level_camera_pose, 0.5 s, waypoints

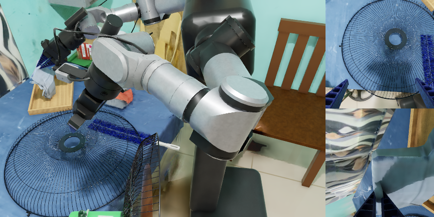R -525 668 1041, -81 56 -16, 55 83 10, 10. L -214 534 577, -51 83 23, 38 -2 92, 103. Camera 835, 0 66 75, 100 0 0
R369667510419556484555583510010 L446634394449583523538498592103

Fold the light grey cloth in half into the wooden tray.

R379675512424564485563577512000
